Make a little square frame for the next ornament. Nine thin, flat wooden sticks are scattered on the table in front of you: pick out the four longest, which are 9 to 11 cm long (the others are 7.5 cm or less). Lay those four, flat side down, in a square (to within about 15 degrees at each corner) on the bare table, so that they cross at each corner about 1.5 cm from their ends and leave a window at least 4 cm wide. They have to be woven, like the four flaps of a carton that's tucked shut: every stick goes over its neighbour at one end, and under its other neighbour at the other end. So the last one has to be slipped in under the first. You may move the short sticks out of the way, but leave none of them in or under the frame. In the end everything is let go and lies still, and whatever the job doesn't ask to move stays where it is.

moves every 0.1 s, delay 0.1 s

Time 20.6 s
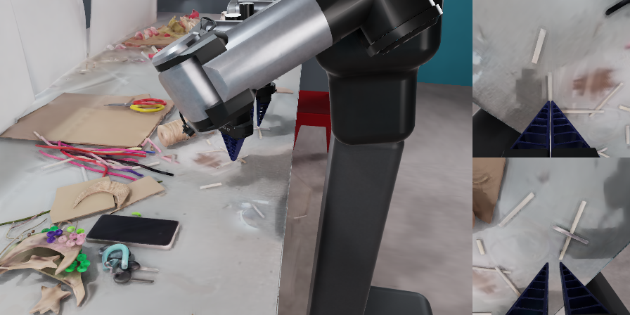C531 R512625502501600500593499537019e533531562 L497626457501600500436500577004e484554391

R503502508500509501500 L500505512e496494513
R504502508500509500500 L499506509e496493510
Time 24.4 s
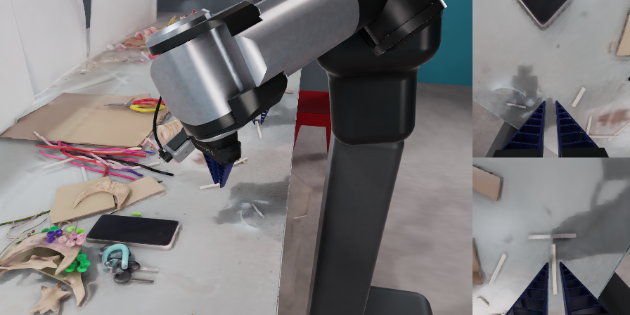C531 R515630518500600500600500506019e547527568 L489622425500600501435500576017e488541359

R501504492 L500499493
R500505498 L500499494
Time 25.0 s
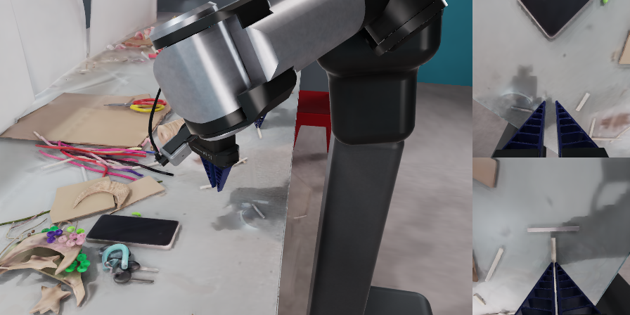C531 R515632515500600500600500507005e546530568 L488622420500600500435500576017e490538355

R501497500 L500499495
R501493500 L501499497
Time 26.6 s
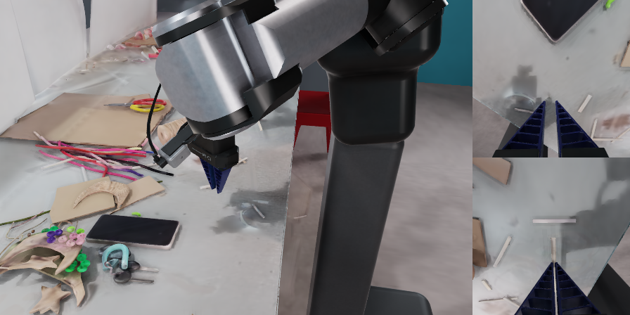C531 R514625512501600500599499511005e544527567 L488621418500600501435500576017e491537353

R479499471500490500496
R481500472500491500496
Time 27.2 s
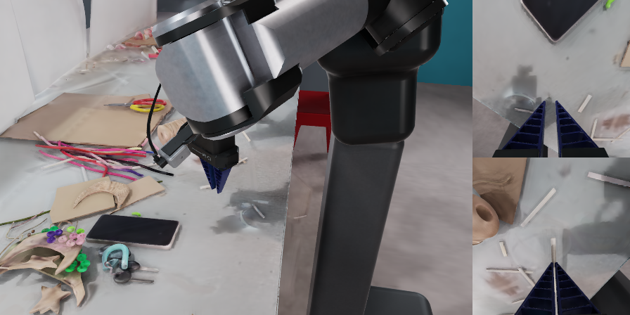C531 R502625495501600500595499531005e526537556 L488621418500600501435500576017e491537353

R481500471500492500496
R482500473500492500496
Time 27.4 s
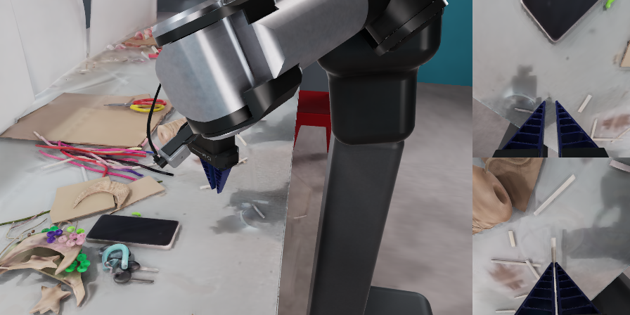C531 R498625490501600500593499536005e522540551 L488621418500600501435500576017e491537353

R482501474500492500496
R481501472500491500496
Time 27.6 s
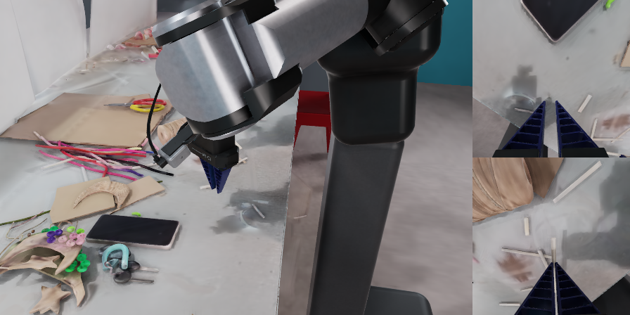C531 R494625483501600500590499543005e516541544 L488621418500600501435500576017e491537353

R482500473500492500496
R485502477500492500496
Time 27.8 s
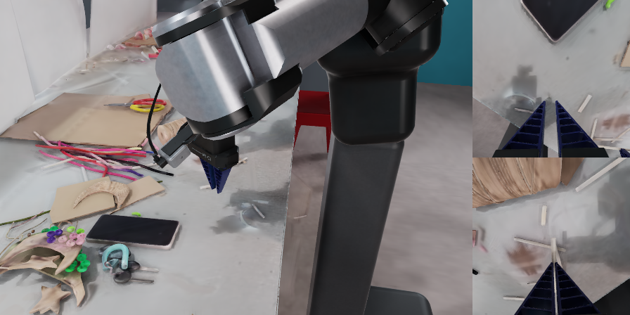C531 R491625478500600500588500548005e513542540 L488621418500600501435500576017e491537353

R487504480500492500496
R489505484500493500496e493508481
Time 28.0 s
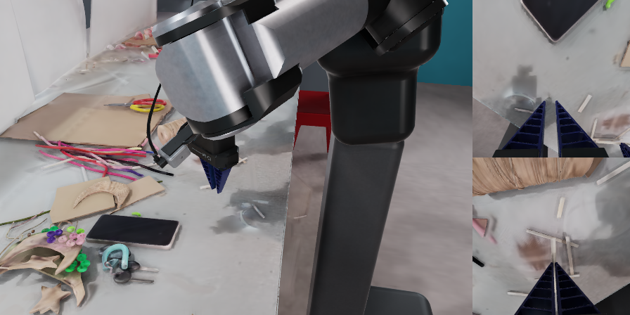C531 R487625473500600500585500553005e510543535 L488621418500600501435500576017e491537353

R493503490500496500496e497507488
R496505492500497500496
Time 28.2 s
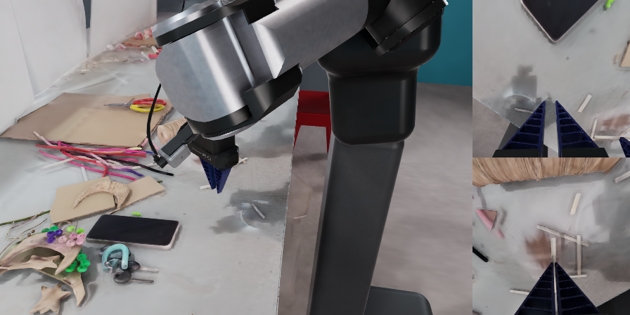C531 R485626471500600500582500557005e508544532 L488621418500600501435500576017e491537353

R496507493500496500496
R496507493500496500496
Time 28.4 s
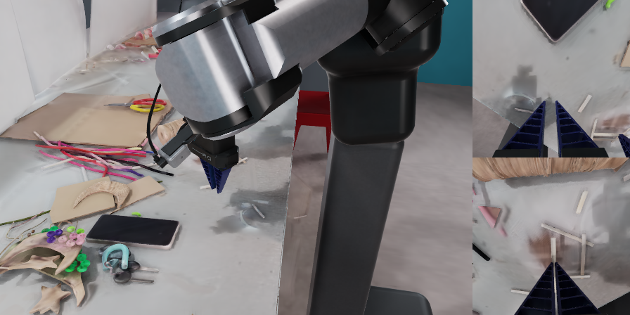C531 R485627469500600500581500559005e508545530 L488621418500600501435500576017e491537353

R497506495500496500496
R498504496
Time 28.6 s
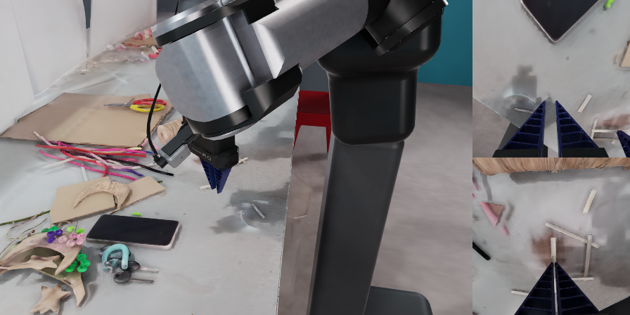C531 R484628468500600500578500562005e507545529 L488621418500600501435500576017e491537353

R499505498
R500507499
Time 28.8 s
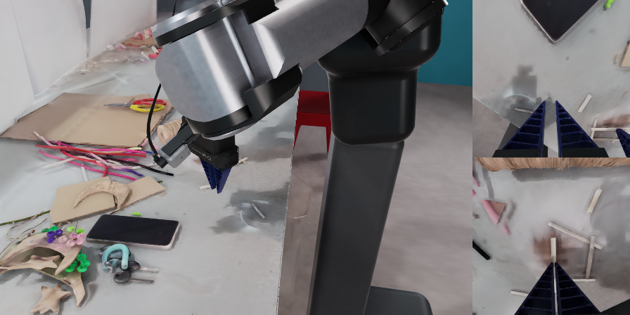C531 R483629468500600500578500562005e507545528 L488621418500600501435500576017e491537353

R501507500
R501505499
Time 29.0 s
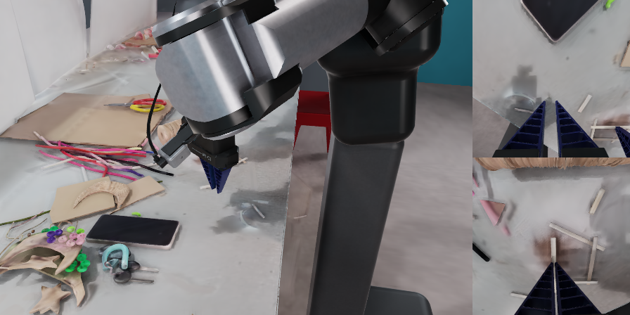C531 R483630468500600500578500562005e507546528 L488621418500600501435500576017e491537353

R501505499
R501503499500500500515
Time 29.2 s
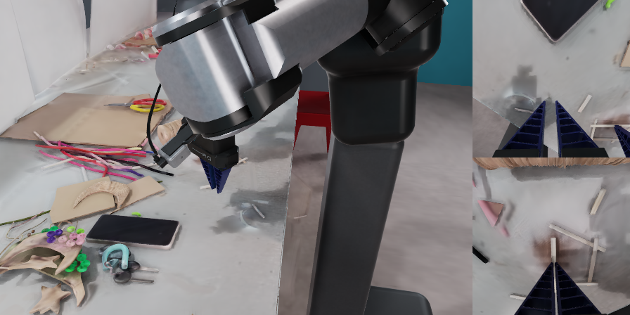C531 R483631468500600500578500562005e507546528 L488621418500600501435500576017e491537353

R501502499500500500515
R501501499500500500510
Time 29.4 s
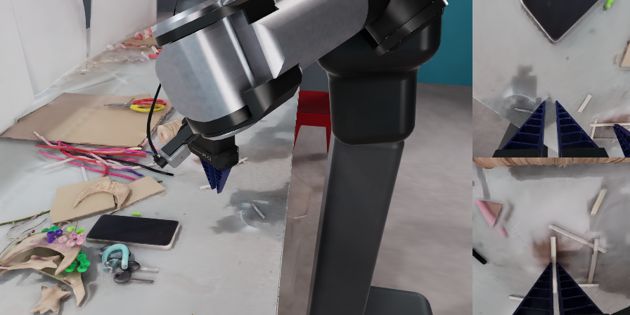C531 R483631468500600500578500562013e507547528 L488621418500600501435500576017e491537353

hold
hold
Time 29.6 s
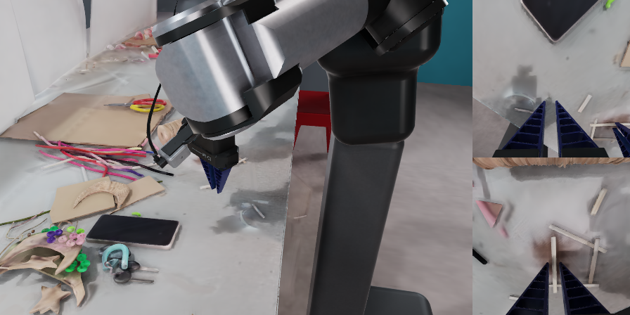C531 R483631468500600500578500562018e507547528 L488621418500600501435500576017e491537353

hold
R501496499
R501490499
R500489506500493500500
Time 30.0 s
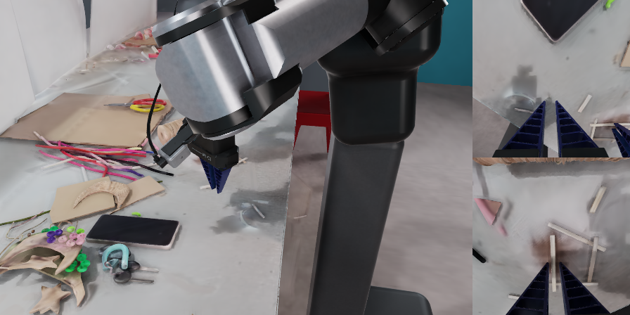C531 R484630467500600500578500562018e507546528 L488621418500600501435500576017e491537353

R500492514500487500500
R500495516500484500500
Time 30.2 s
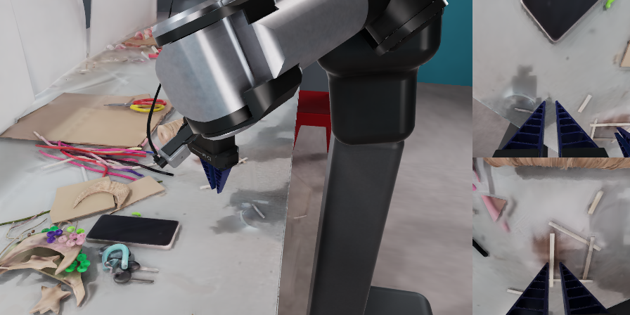C531 R484628470501600500572500570018e507544530 L488621418500600501435500576017e491537353

R500495513500482500500
R500496511500482500500
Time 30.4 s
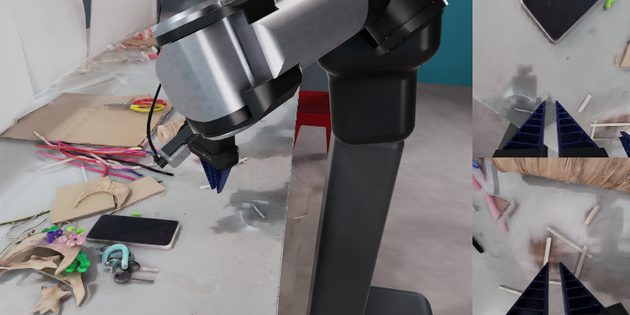C531 R484627472501600500564500577018e508543531 L488621418500600501435500576017e491537353

R500496510500482501500
R501497509501482501500
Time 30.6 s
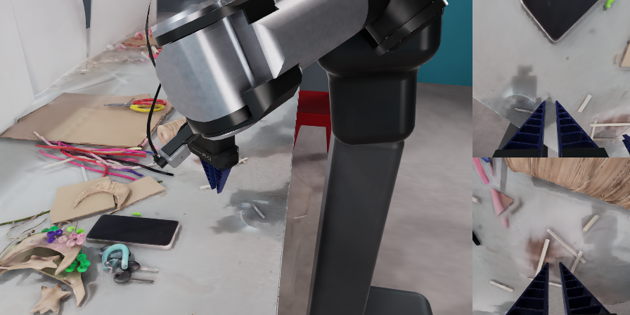C531 R484626474500600500552500585018e508542532 L488621418500600501435500576017e491537353

R501497507501481500500
R500499507500481499500
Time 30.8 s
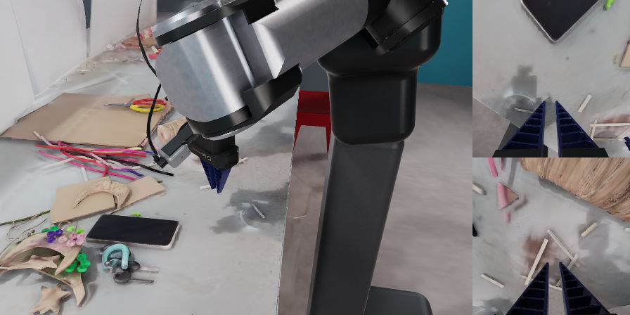C531 R485626476500600500536500593018e508541533 L488621418500600501435500576017e491537353

R499501508500482500500e502502503
R499501508500483500500e503503503
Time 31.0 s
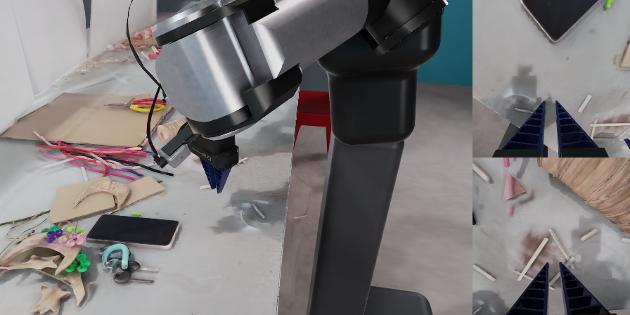C531 R485626477500600500525500597018e508540533 L488621418500600501435500576017e491537353

R501501506500482500500
R500501506500482500500
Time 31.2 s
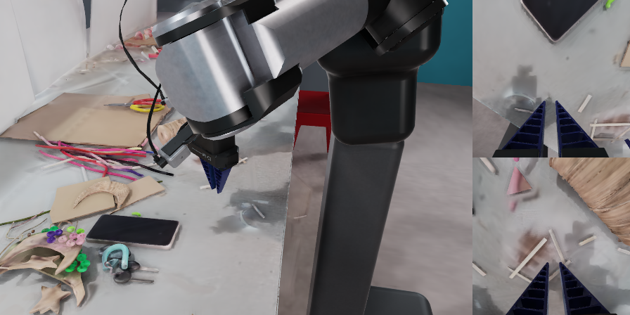C531 R485626478500600500508500600018e508541534 L488621418500600501435500576017e491537353

R500501506500482500500
R500501505500484500500
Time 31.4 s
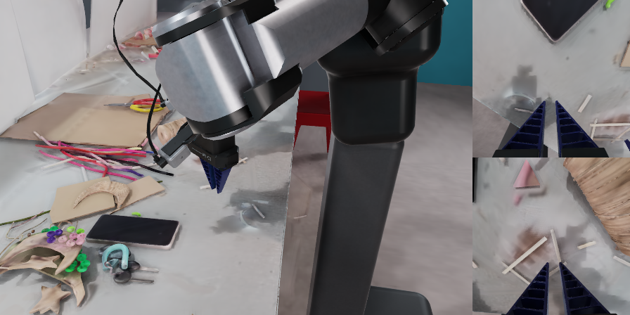C531 R485626479500600500498500600018e508540534 L488621418500600501435500576017e491537353

R500501504500485500500
R500500503500492500500
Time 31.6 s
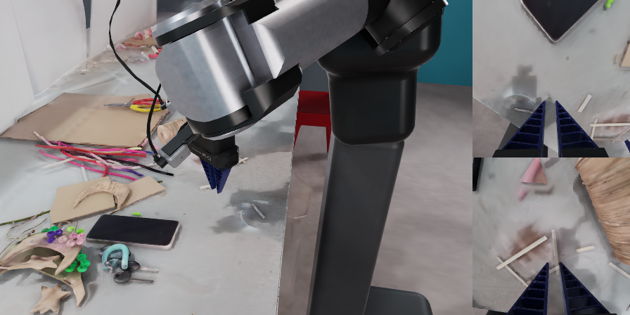C531 R485627480500600500485500599018e508540535 L488621418500600501435500576017e491537353

hold
hold
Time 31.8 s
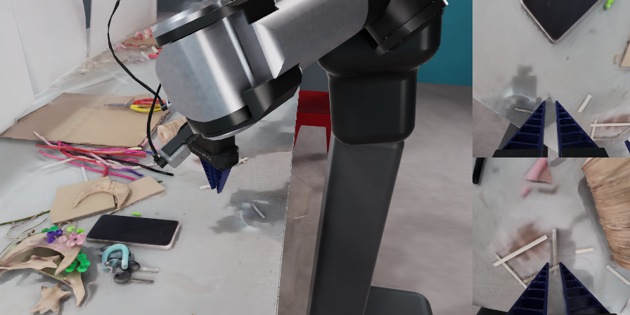C531 R485627481500600500481500598018e508540535 L488621418500600501435500576017e491537353

hold
R499505501
R499510501
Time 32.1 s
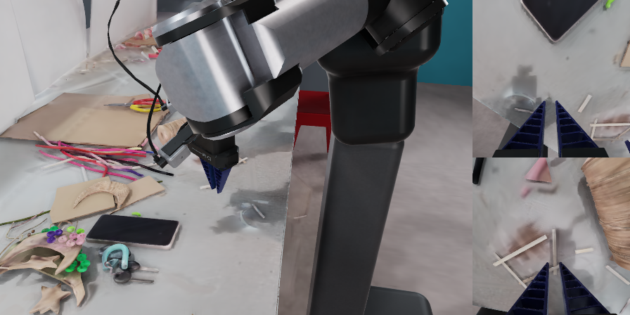C531 R485627481500600500481500598018e508540535 L488621418500600501435500576017e491537353

R500509501
R501507500
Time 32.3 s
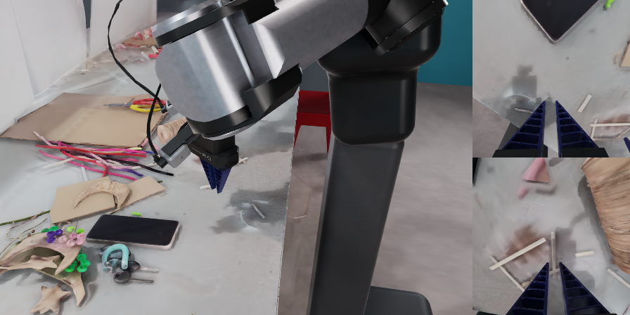C531 R485629481500600500481500598018e508541535 L488621418500600501435500576017e491537353

R500508500
R501506500
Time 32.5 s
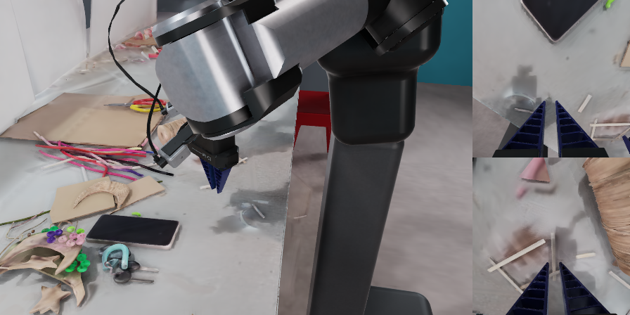C531 R484630481500600500481500598018e508541534 L488621418500600501435500576017e491537353

R500504500
R500504499
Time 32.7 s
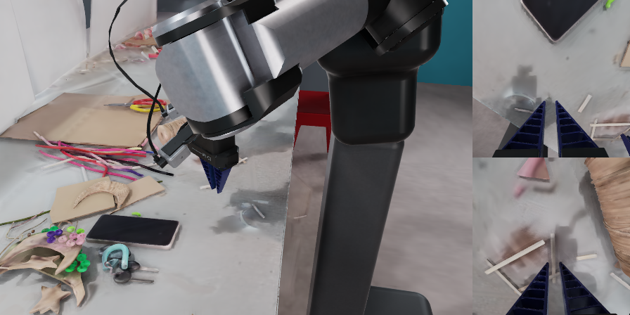C531 R485631481500600500481500598018e509542534 L488621418500600501435500576017e491537353

R500503500500500500482
R500502500500500500482
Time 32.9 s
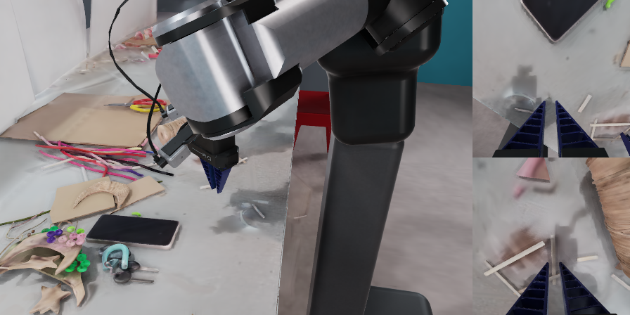C531 R485632481500600500481500598013e509542534 L488621418500600501435500576017e491537353

R500501500500500500494
hold
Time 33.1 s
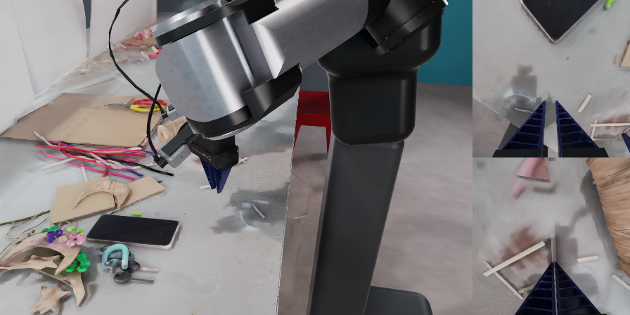C531 R485632481500600500481500598004e509542534 L488621418500600501435500576017e491537353

R500497500499500507500
R500494500498500513500
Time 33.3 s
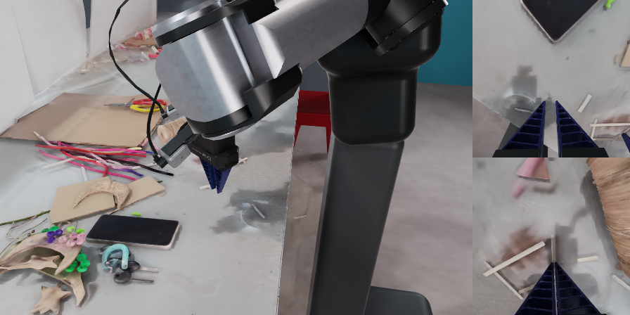C531 R484632481498600500482500598004e509542535 L488621418500600501435500576017e491537353

R504496500498499508497
R504499499
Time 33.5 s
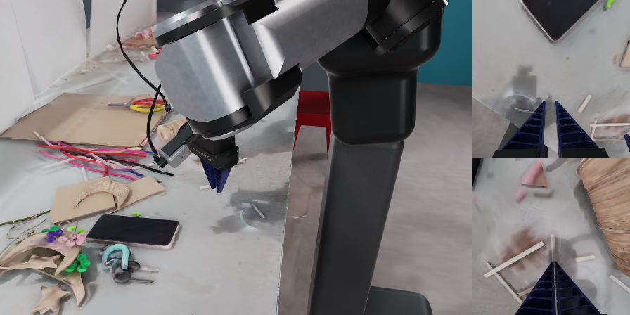C531 R484631481489599499482500598004e511541538 L488621418500600501435500576017e491537353

hold
hold
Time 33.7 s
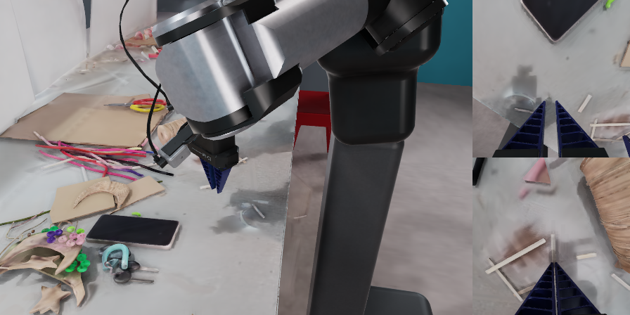C531 R485631481489599498481500598004e511541539 L488621418500600501435500576017e491537353

hold
R500500499500494500497
R501500497500488500497
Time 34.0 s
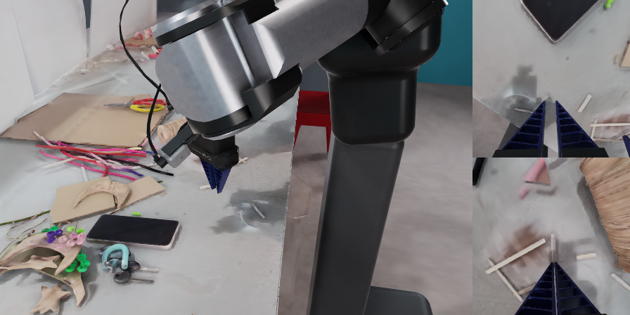C531 R485631481489599497478500597004e511541539 L488621418500600501435500576017e491537353

R501500496501485500497
R502500496500484499497
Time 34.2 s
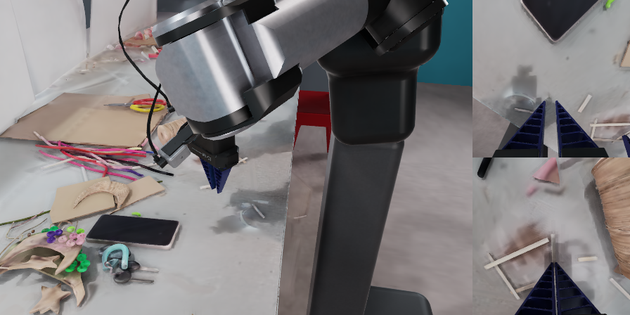C531 R485631481489599497470500595004e511541538 L488621418500600501435500576017e491537353

R502500495500483499497
R501500496500483500497
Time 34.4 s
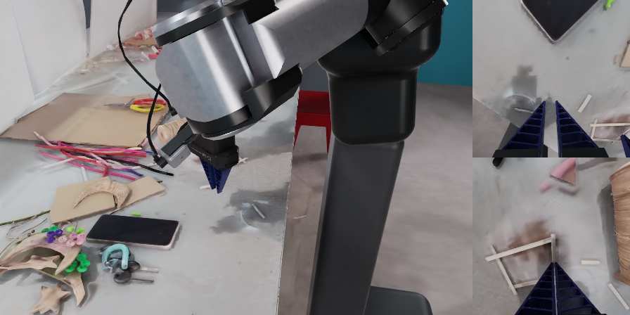C531 R485631480490599495458500591004e510540538 L488621418500600501435500576017e491537353

R502499496500485500497
R502499497500488500497
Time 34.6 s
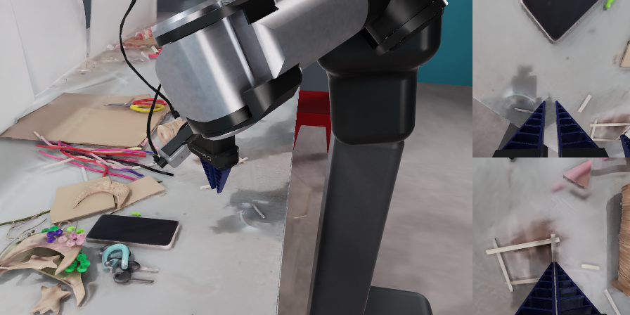C531 R485631479491599494447500585004e510540538 L488621418500600501435500576017e491537353

R501501497502494497497
R501503498505498494497
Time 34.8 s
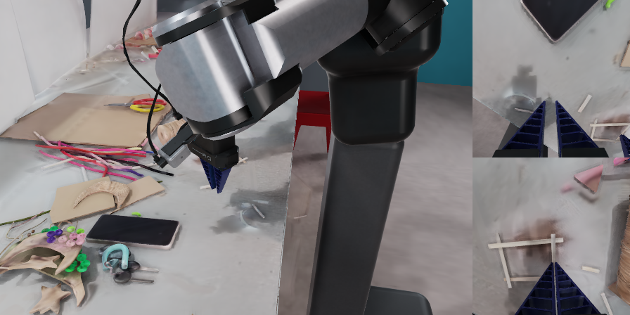C531 R486631479492600494441500581004e509539537 L488621418500600501435500576017e491537353

R499502499504500496515
R498500500501500499515
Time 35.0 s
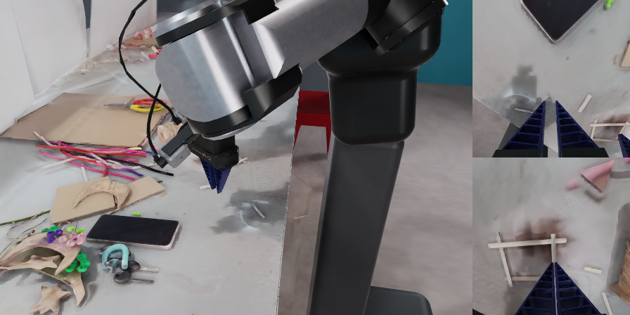C531 R486631478496600497440500580006e508539534 L488621418500600501435500576017e491537353

R500500500500500500511e502504501
Re502504501
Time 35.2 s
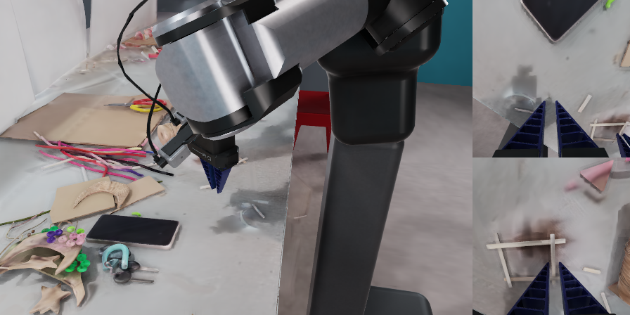C531 R486632478496600498440499580017e507540533 L488621418500600501435500576017e491537353

hold
hold
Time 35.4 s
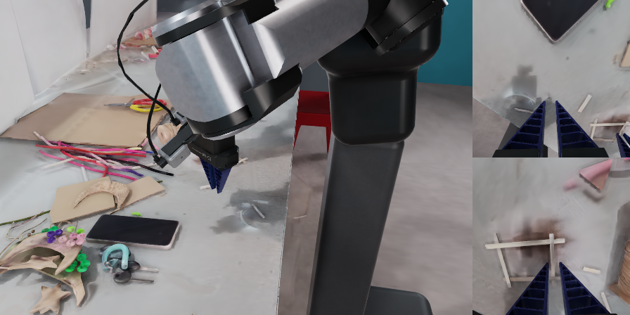C531 R486632479496600498440499580018e508540534 L488621418500600501435500576017e491537353

hold
R500493500
R500487500
